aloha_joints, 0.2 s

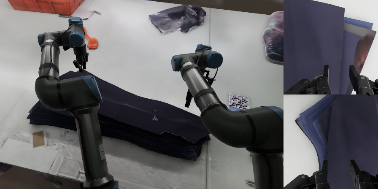R joints -67 -141 -48 -115 107 118, 629 -94 112, -60 6 -80, -78 17 60, 37. L joints -63 -149 -33 -98 97 -59, 761 584 100, -21 2 -98, 97 -9 -21, 35. Camera -47 4 1007, 60 14 -79, 23 -97 0
[-1.095, -2.593, -0.583, -1.719, 1.694, -1.023, 0.41, -1.172, -2.460, -0.836, -2.001, 1.867, 2.059, 0.42]

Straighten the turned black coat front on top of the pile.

[-1.081, -2.508, -0.619, -1.701, 1.652, -1.003, 0.41, -1.148, -2.313, -0.943, -1.891, 1.808, 2.119, 0.42]
